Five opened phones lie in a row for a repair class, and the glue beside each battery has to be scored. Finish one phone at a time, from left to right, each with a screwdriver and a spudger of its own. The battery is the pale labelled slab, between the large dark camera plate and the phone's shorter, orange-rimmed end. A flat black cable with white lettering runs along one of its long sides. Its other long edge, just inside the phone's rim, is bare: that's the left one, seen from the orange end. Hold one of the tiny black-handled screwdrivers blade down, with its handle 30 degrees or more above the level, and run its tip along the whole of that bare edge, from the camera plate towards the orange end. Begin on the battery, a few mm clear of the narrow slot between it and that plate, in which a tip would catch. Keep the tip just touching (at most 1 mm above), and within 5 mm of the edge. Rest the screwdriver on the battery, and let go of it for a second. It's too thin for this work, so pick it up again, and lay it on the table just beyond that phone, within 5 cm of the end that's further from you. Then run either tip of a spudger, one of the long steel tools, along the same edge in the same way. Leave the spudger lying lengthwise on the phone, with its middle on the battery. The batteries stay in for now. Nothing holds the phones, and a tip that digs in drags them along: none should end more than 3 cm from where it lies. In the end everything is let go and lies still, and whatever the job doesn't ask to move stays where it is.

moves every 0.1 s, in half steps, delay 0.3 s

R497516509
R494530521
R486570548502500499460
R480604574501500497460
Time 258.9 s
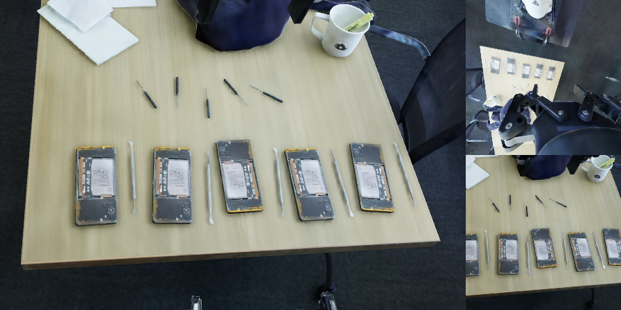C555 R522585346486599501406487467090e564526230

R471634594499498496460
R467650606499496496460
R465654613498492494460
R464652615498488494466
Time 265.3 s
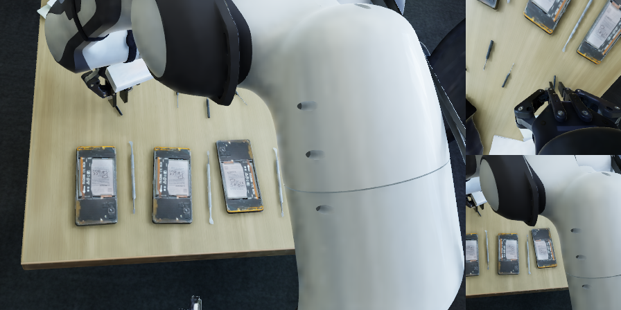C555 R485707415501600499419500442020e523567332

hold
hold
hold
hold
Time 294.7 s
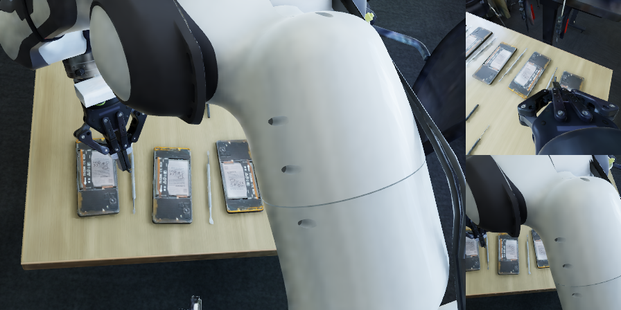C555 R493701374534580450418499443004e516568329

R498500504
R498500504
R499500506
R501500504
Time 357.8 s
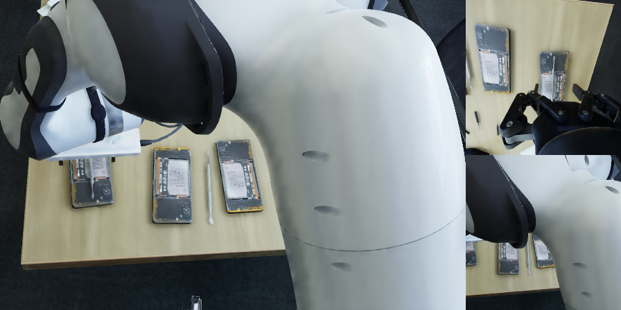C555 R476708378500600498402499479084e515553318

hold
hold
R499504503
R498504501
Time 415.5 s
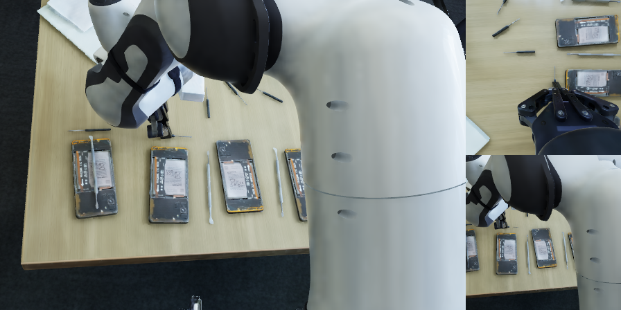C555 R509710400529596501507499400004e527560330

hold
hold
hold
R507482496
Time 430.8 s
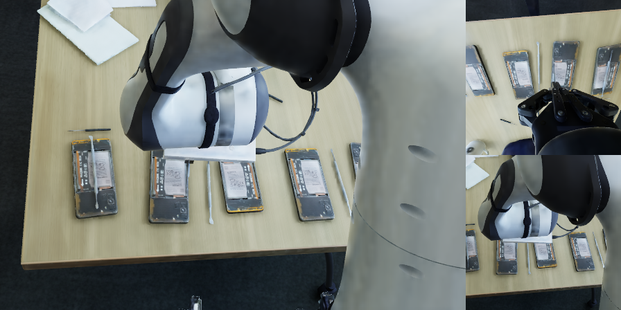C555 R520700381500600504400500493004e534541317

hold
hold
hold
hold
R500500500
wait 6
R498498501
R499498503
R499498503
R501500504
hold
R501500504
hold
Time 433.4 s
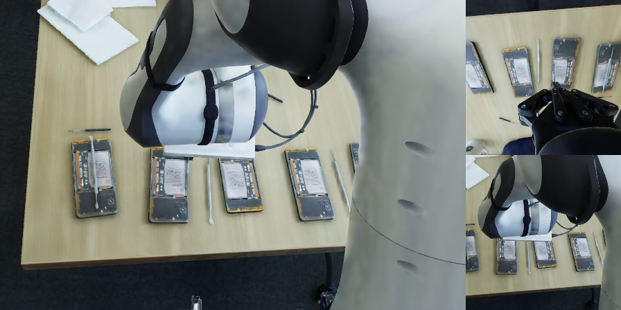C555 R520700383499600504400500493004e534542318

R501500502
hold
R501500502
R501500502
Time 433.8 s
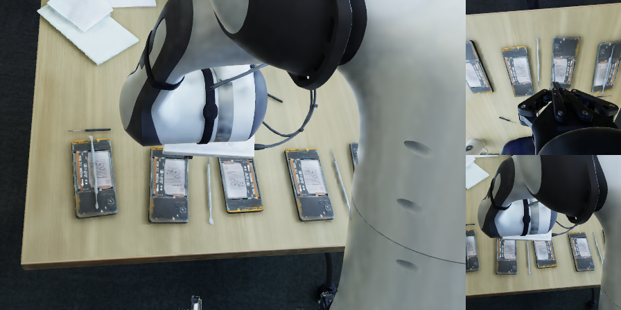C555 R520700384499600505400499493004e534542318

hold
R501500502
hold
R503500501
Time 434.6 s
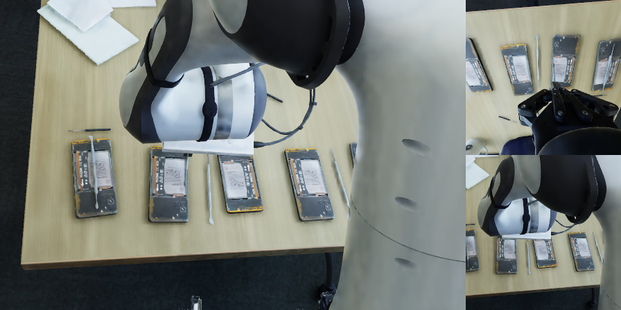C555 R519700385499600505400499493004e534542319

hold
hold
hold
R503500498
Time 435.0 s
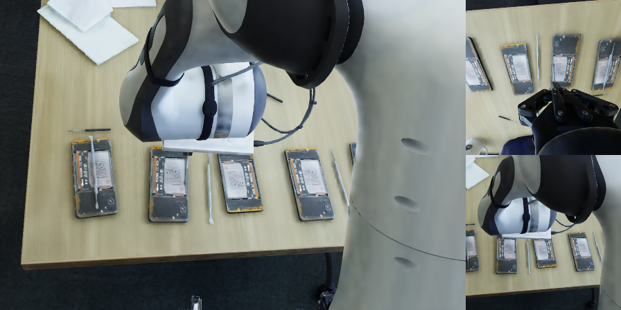C555 R519700385499600505400499493004e534542319

R503500498
R504500499
hold
hold
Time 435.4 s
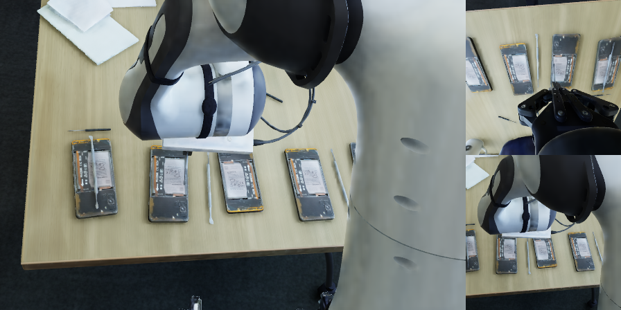C555 R519700385499600504400499493004e534542319

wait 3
R501498502
R499498503
R499498503
R499500503
R499500503
R499500503
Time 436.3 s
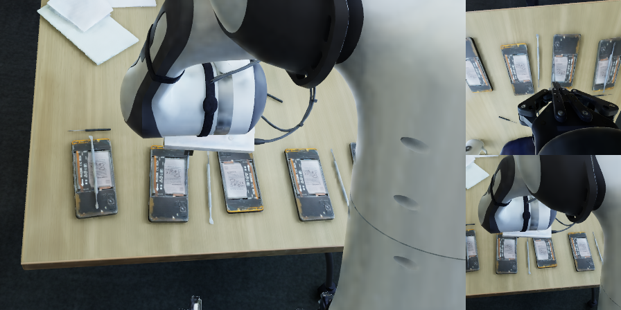C555 R520700386499600503400499493004e534542319

R499500506
R499500506
R499502506
R498502504
R498502504
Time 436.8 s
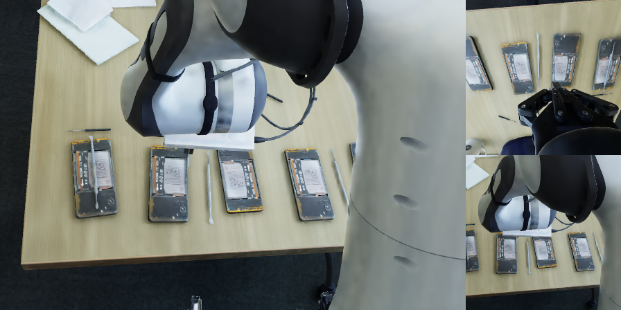C555 R520699386499600503400500493004e534542319

hold
R499500503
R499500503
R498500504
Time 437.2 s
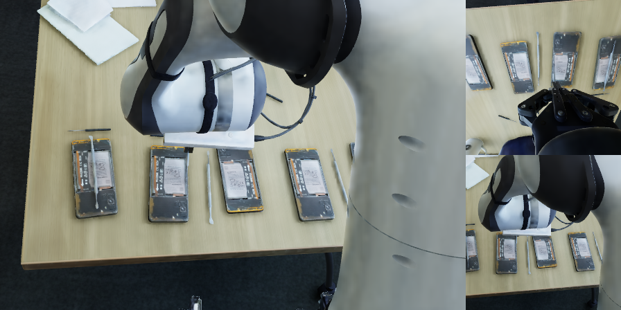C555 R520700387499600503400500492004e534543319

R499500506
R499502506
R499502506
hold
hold
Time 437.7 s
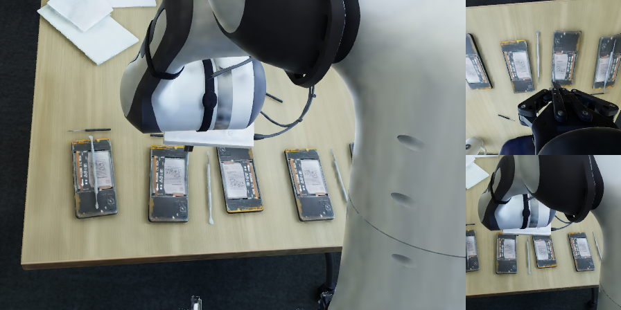C555 R519699387499600503400500492004e534543320

R499500503
R499500503
R499500506
R499500506
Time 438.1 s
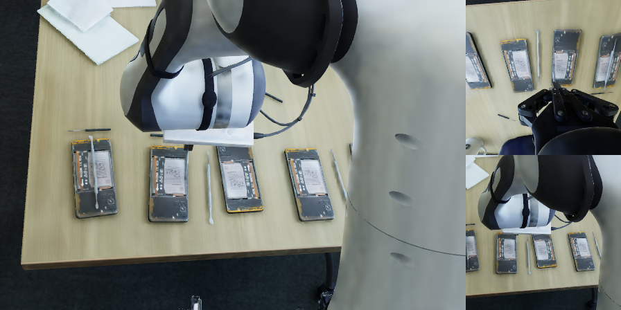C555 R519700388499600503400500492004e534543320

R498500504
R499500503
R499500503
hold
R499500503
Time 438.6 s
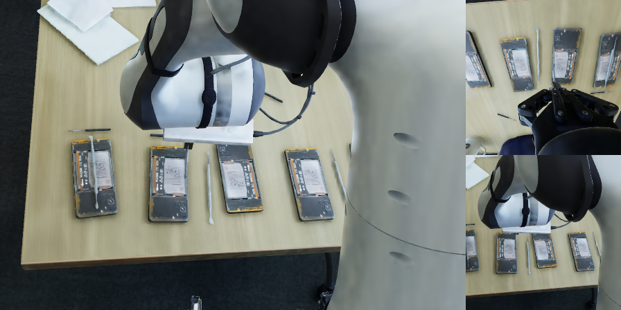C555 R519700389499600504400500492004e534543320

R501500504
R501500504
R499500506
R499500506
R498500504
R499500503
R499500503
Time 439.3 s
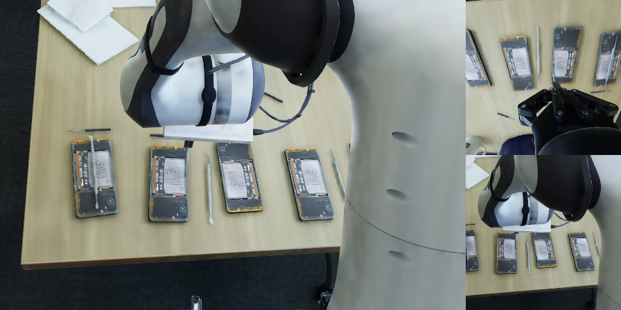C555 R519700390499600504400500492004e534544320

R501500504
R501500504
R501500504
R501500504
R499500503
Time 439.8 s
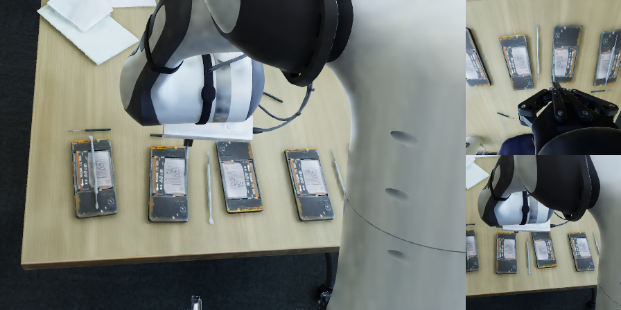C555 R519700390499600504400500492004e534544321

R499500503
R501500504
R501500504
R499500506
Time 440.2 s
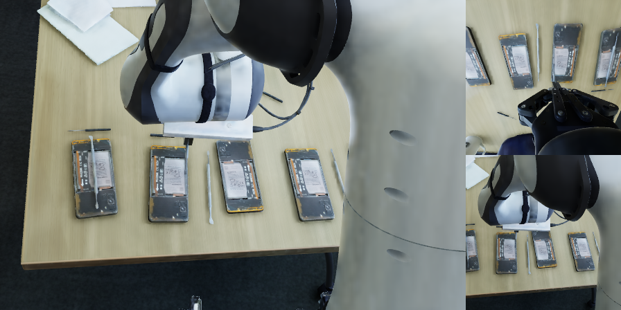C555 R519700391500600504400500492004e534544321

R501502504
R501502504
R501502504
R501500504
R501500504
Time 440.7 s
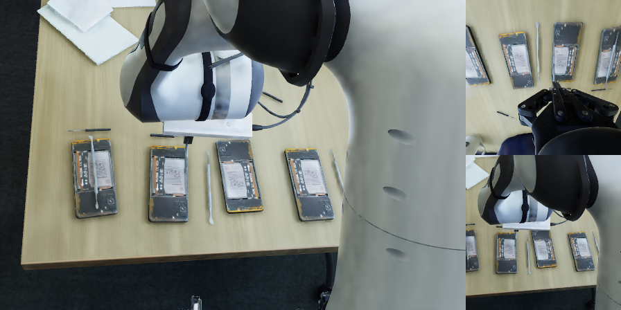C555 R519700392500600504400500492004e534544321

R501500504
R501500504
R501500504
hold
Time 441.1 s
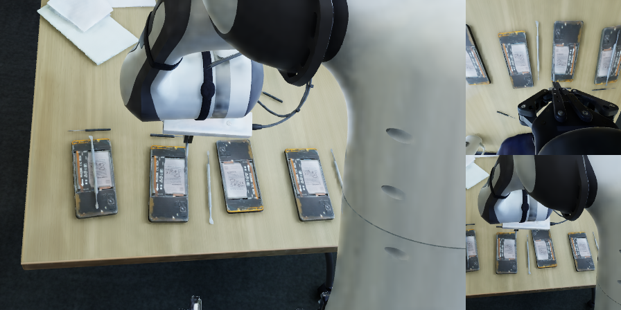C555 R519700392500600504400500492004e534545321

hold
hold
hold
hold
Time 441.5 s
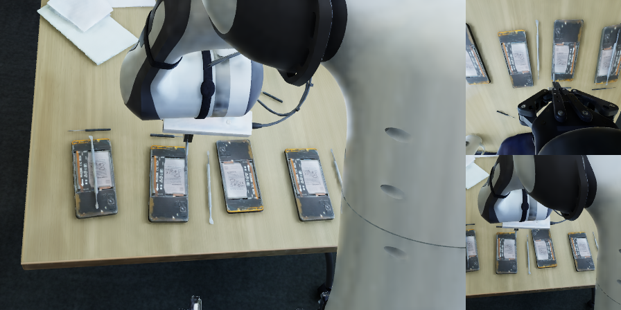C555 R519700393500600504400500493004e534545321

R499500503
hold
R498500504
R498500504
R498500504
R498500504
hold
R498500504
hold
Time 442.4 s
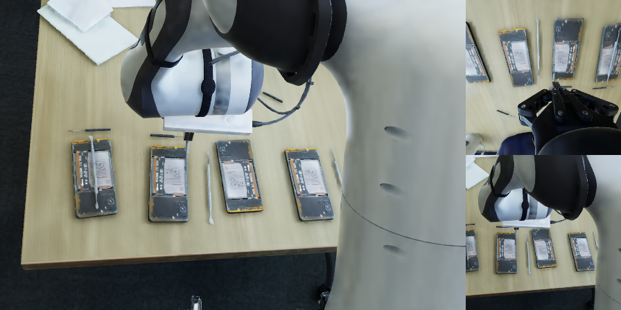C555 R519700394500600504400500493004e534545322

R498500504
hold
R498500504
hold
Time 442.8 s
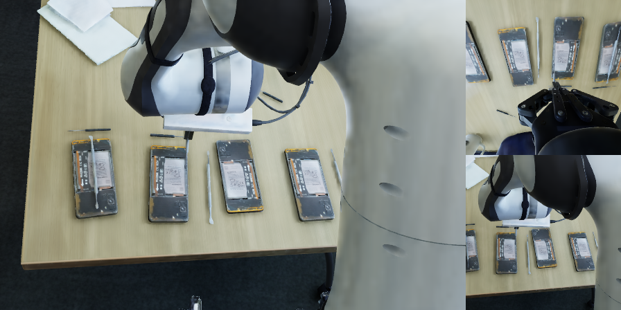C555 R519700394500600504400500493004e534545322

R498502504
hold
R499502503
R498500504
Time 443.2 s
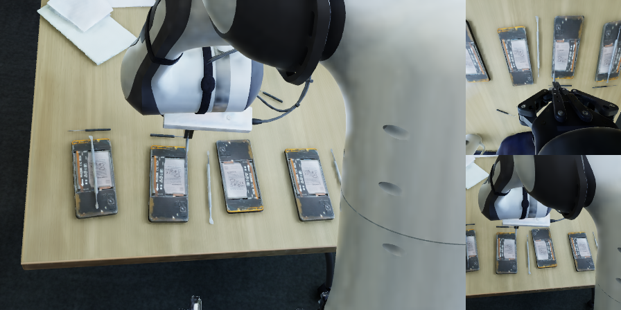C555 R519700395500600504400500493004e534546322

R498500504
R498500504
R498500504
hold
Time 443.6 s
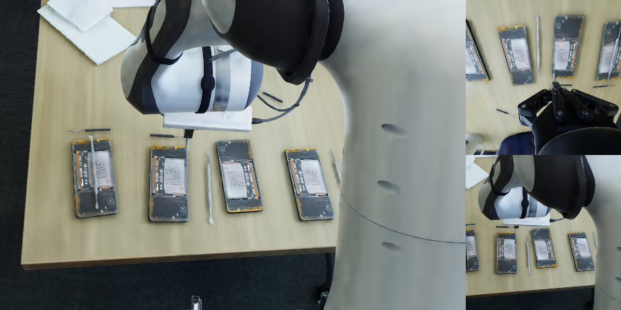C555 R519700395500600504400500493004e534546322

R498500504
hold
R498500504
R499500503
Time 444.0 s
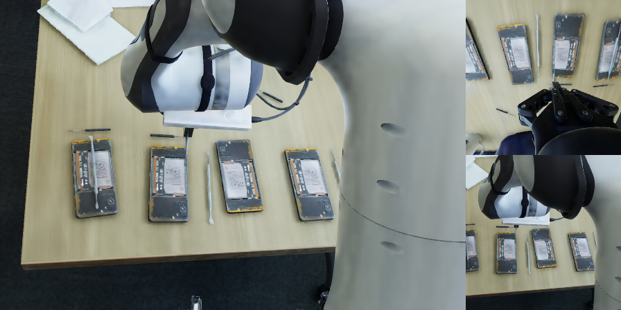C555 R519700396500600504400500493004e534546322

R501500504
R501500504
R499500506
R498500504
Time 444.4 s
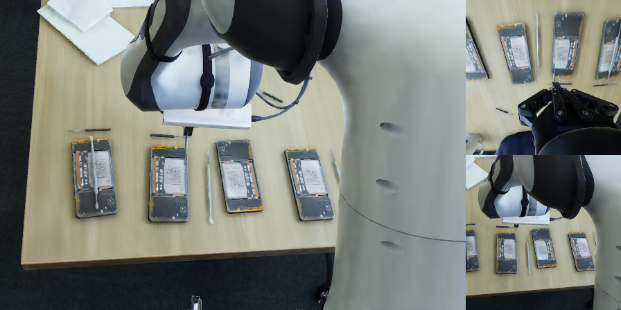C555 R519700396500600504400500493004e534546323

R498500504
hold
R498500504
hold
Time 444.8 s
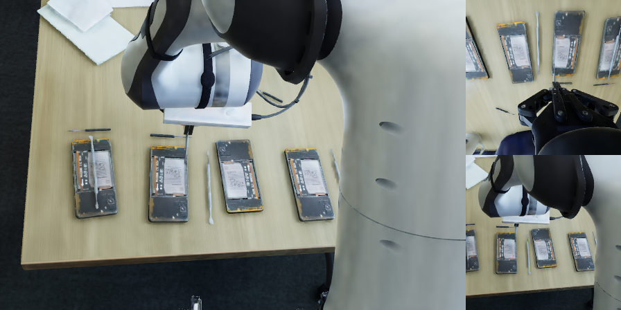C555 R519700397500600504400500493004e534546323

R498500504
R501500504
R501500504
R501502504
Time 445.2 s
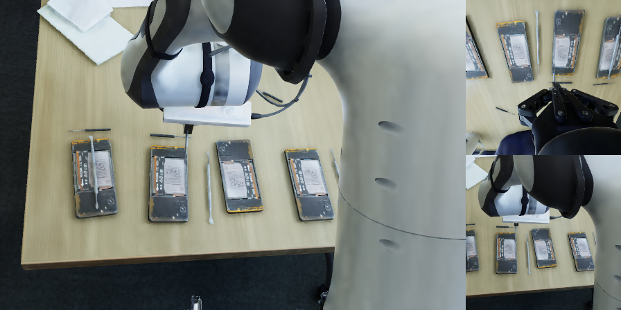C555 R519700397500600503400500493004e534547323

R498502504
R498500504
R498500504
R498500504
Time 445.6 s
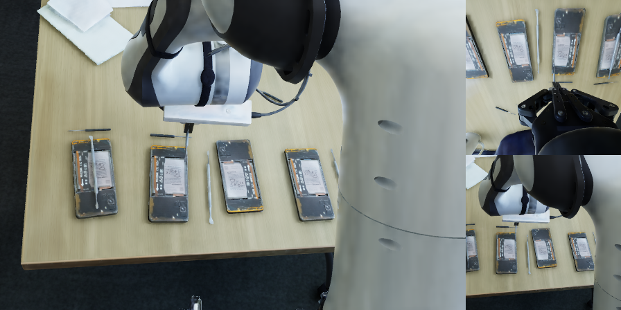C555 R519700398500600503400500493004e534547323

R498500504
R498500504
R499500503
R501500504
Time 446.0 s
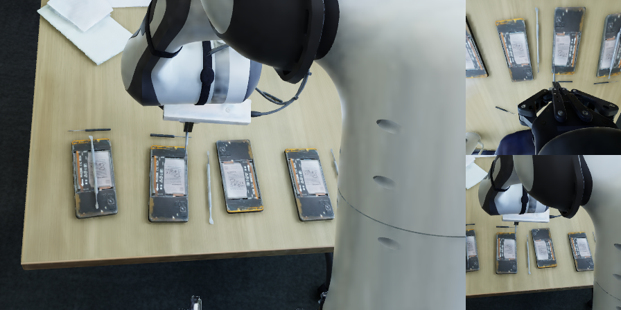C555 R519700398499600503400500493004e534547323

R501500504
R501500504
R498500504
R498500504
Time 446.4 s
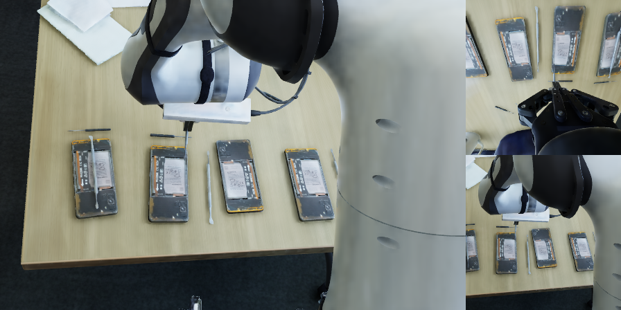C555 R519700399499600503400500493004e534547324

R498500504
R498500504
hold
hold
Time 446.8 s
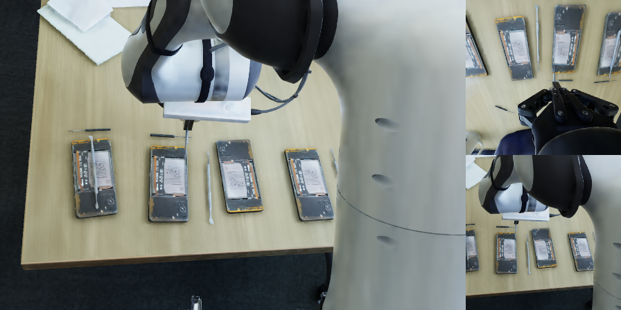C555 R519700399499600503400500493004e534547324

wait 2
R498488494497500499496
R497476488494500499496
R494476470477500498496
R491476453464500497496
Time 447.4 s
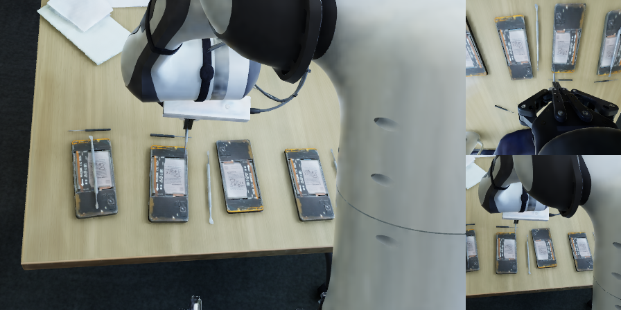C555 R518700400499600503400500493004e534548324

R487482441452500496496
R484490436447500497496
R482506433445502496496
R479524432443502497496
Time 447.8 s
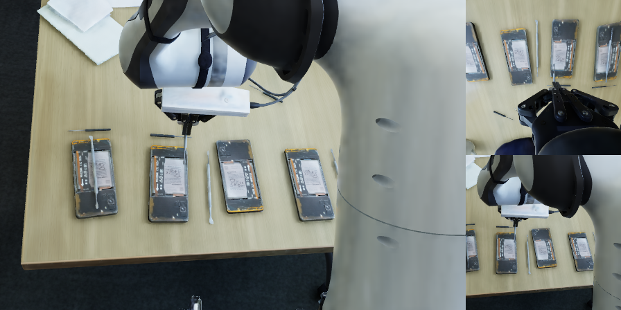C555 R518699395501599490400500492004e534548324

R475542430444502499496
R471554431446504498496
R469556443461504499496
R468552456477506501496
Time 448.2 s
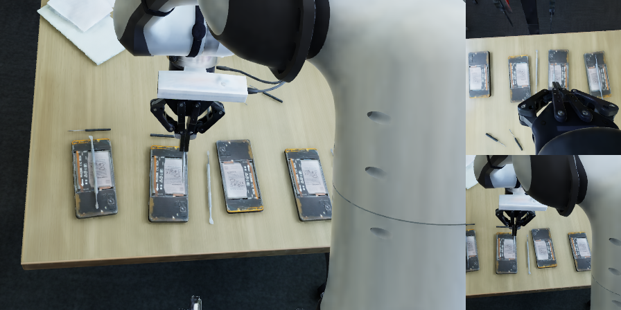C555 R517697383504592461400501491004e533551326

R469536475488506503496
R474516486495506503496
R476502497498506504496
R477498498498508504496
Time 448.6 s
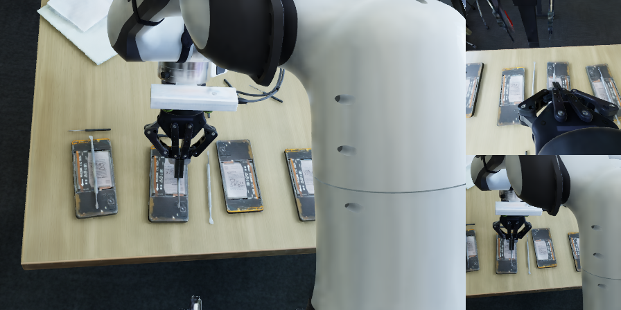C555 R516705374507583444401502490004e532560332

R479498497498508504496
R479500497498508504496
R481502496499506503496
R481504496499506503496
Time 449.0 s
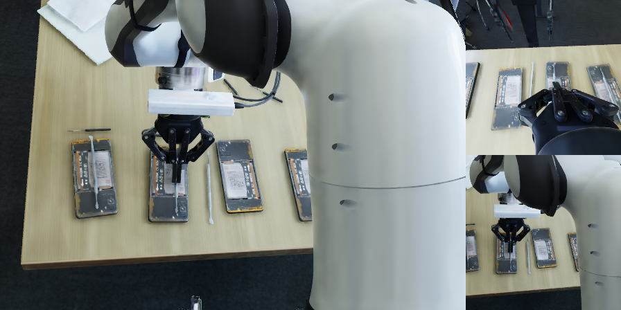C555 R516707373507582443401501490004e532562333

R479504494499506503496
R479504494499506503496
R479506497499506503496
R479506497499506503496
R479506497499506503496
R479506497499506503496
R479506497499506503496
R483504499499506503496
R490502499
R496502501
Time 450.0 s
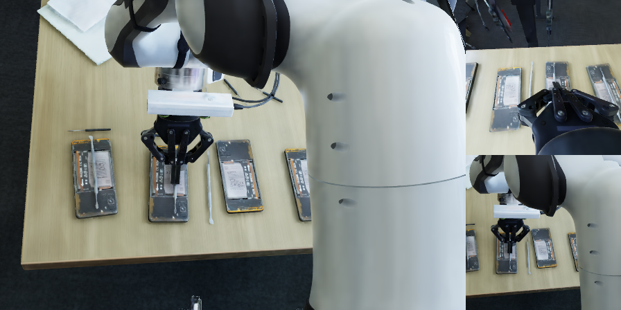C555 R515708373506582443400501490004e532563334

hold
R500500500500500500514
R500500500500500500514
R500500500500500500513
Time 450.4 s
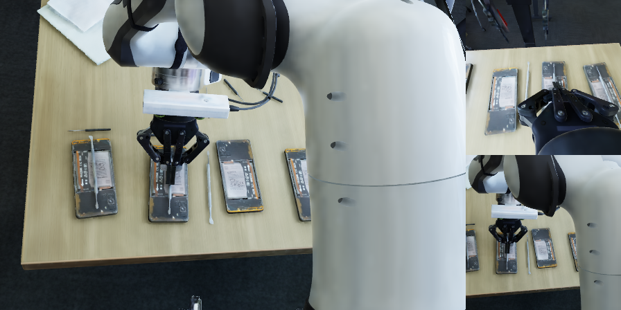C555 R513708373504582442400500493004e531563334

hold
hold
hold
R503482505
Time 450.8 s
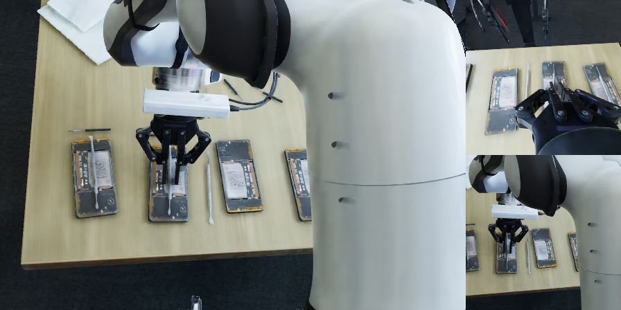C555 R513708373504582442400500493018e532563334

R505466511
R519448550516498502500
R533430586528498503500
R549434616545496503500
R560446633560492503500
R566468634564490503500
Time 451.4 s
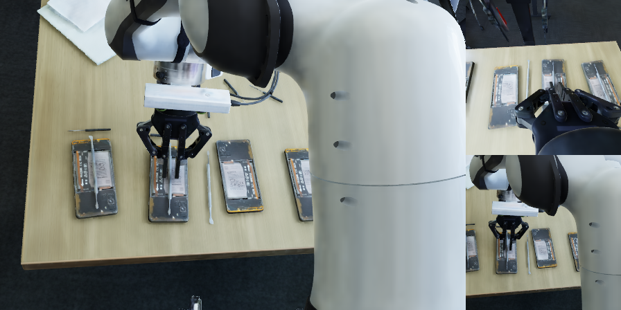C555 R513706377503583445400499494018e533562334

R567486626566488502500
R565508623562488502500
R564522621556488501500
R553532590538488499500
